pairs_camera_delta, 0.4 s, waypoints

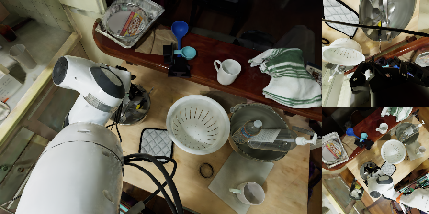R -89 -85 753, 44 1 90, -52 -82 26, 70. Camera 897, 0 -43 -90

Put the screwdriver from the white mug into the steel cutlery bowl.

position x=+1 y=+0 z=+0 rotation rx=-0.1 ry=+0.0 rz=+0.1 grip=-1
